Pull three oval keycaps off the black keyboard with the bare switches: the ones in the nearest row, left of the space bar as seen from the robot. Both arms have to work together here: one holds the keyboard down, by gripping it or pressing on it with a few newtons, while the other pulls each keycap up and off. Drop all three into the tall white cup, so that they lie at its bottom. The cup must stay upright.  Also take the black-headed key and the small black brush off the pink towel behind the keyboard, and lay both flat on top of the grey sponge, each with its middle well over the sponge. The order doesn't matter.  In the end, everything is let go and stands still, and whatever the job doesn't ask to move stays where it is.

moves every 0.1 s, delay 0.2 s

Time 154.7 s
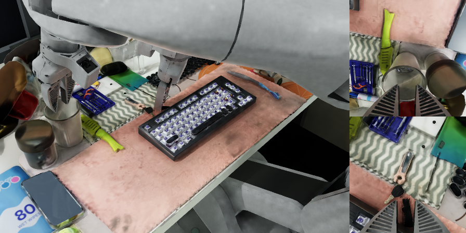C542 R490677461478597507529500596030e583578451 L431650432477595521443504418029e482530348

R501503500 L505484499
R501503500e502498503 L506484499
R501503500500500500495 L508485498
R498499499500500501495 L510486498
R499500499500500500494 L510487498
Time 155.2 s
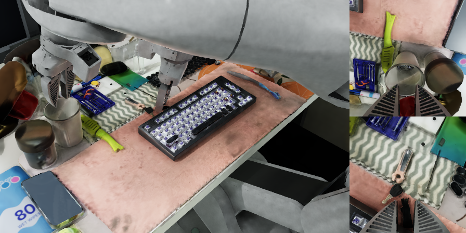C542 R491679461478597507529499596029e583578451 L432644431476595521443504418029e482527346

R500500500500500500494 L509488498
R500500498499499500494 L508489498
R500500500500500500494 L507490498
R501500501500500500494 L506492498
R500500499500500500494 L505493498
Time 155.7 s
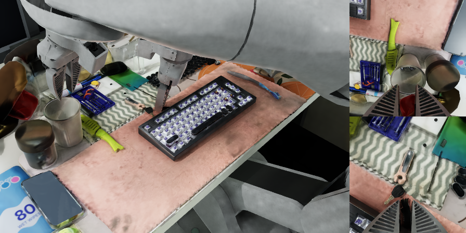C542 R490678461478597507529500596019e583578451 L436639430476595521443504418029e483525342

R500500499500500500495 L505493498
R500500499500500500495 L505495498
R500500499500500500507 L505496498
Re500495502 L505497497
Re500494502 L505497497
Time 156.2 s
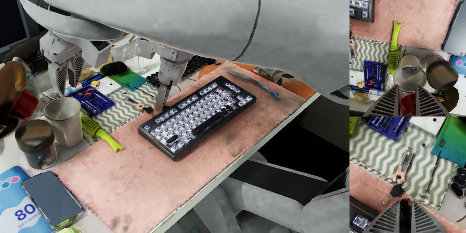C542 R491678461478597507529499596018e583577452 L438635430476595521443504418029e483523340

L505497497
L505497497
L504498497
L504498497
L505498497
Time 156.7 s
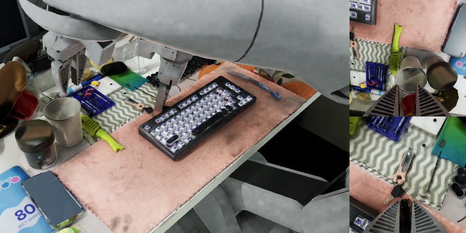C542 R490678461478597507529500596018e583576452 L440634429476595521443504418029e483522338

L505497497
L505497497
L505498498
L505498498
L503499497
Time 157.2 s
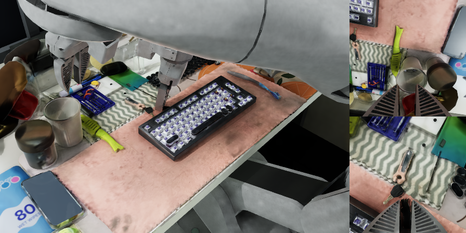C542 R490678461478597508529499596018e583576452 L442632429476595521443504418029e483522337

L502500497
L501501498
L501500498
L501501498
L501501498
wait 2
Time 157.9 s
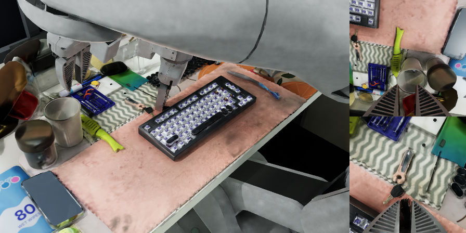C542 R490678461478597508529499596018e583576452 L443632428476595521443504418029e484521336

hold
R500495501500501500500
R500490503500502500500
R501487506500503500500
R502485508
R504484509501503501500
R504484509501503501500
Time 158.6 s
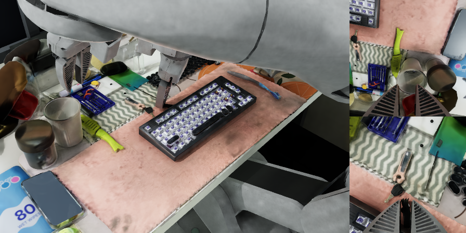C542 R491675461478597507531500595018e584575453 L443632428477595521443504418029e484521336

R503485510500503500500
R501489508
R504491509501502501500
R508491509501503501500
R509490512501504501500
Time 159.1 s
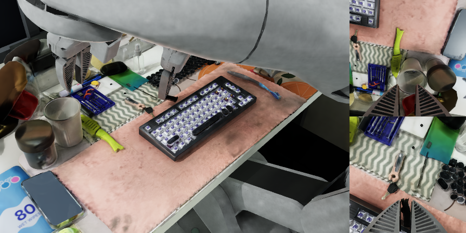C542 R493670463479597508535500594018e586572457 L443632428477595521443504418029e484521336

R508490512501503501500
R508490512501503500500e510487512
R508489512501503500500e510485512
R506487514501503501500
R507491512501503501500
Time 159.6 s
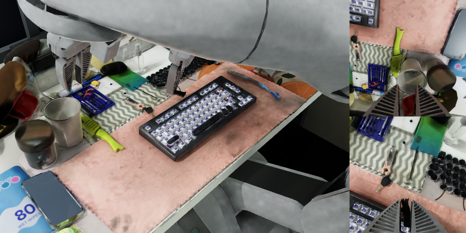C542 R499666466480598508539500592018e592569463 L443632428477595521443504418029e484521336

R510496512502503501500
R512498512501503500500e514488511
R513498513501504500500e513486510
R508493513501503502500
R511496512501503501500
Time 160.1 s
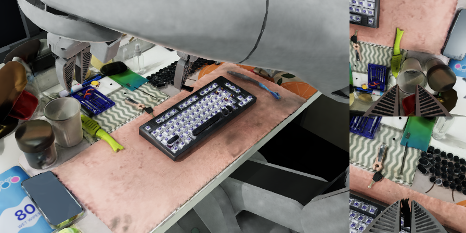C542 R505665469480598509543500590018e598565468 L443632428477595521443504418029e484521336

R513499513501503500500
R513499512501503500500e512487507
R512498512502503500500e511485507
R507493512502503501500
R510496512501503501500
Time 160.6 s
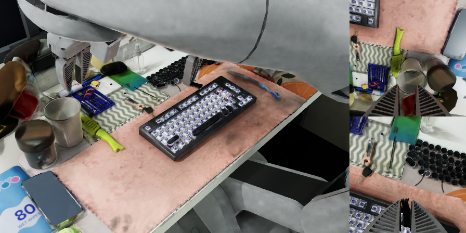C542 R511665473481598510547500588018e604561472 L443632428477595521443504418029e484521336

R513499512501504501500
R513499512501504500500e513488506
R513498512501503500500e511486505
R508494512501502501500
R511496511501503501500
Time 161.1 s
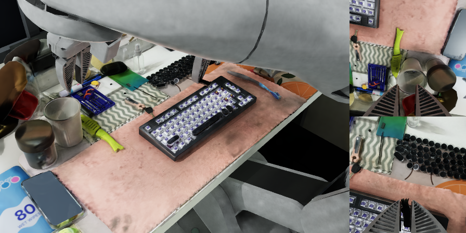C542 R518665477481598512552500586018e610558475 L443632428477595521443504418029e484521336

R511498510501503501500
R512498511501503500500
R513499512501503500500e511488503
R513499512501503500500e511487503
R508494511501503502500
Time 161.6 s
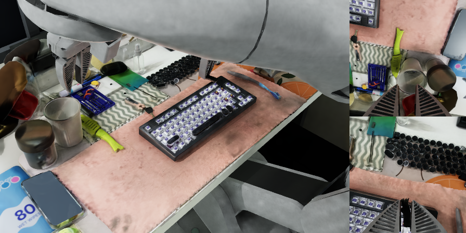C542 R524664480482598512555500583018e616555477 L443632428477595521443504418029e484521336

R510496510501503501500
R512498511501503500500
R512498512501503500500
R512499511501503501500
R512499511501503501500e511490501
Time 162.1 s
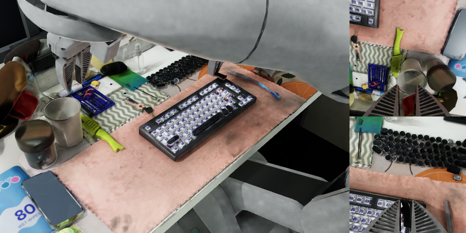C542 R530664484482597513559500581018e621552478 L443632428477595521443504418029e484521336

R513498513502503500500e510489501
R508494512501503501500
R511497511501503501500
R513498511501503500500
R513498512501503500500
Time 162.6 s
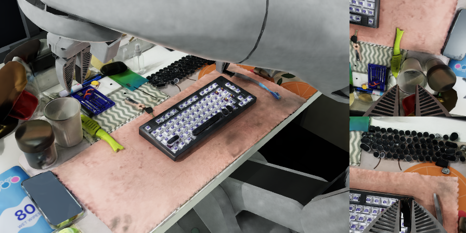C542 R536664487482597514563500578018e627549479 L443632428477595521443504418029e484521336

R513498513501503500500
R512499512502503500500e510492500
R512498512502503500500e510491500
R509495510
R510497510501503501500
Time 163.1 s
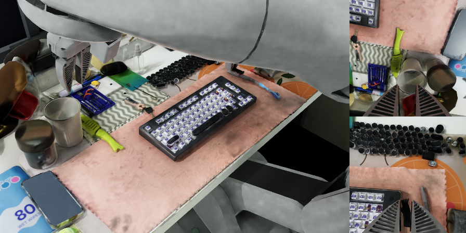C542 R544664491484598515567499574018e633548479 L443632428477595521443504418029e484521336

R512498511501503501500
R513498513501503501500
R513498514502502500500
R512498512502502500500e509494499
R512498512502502500500
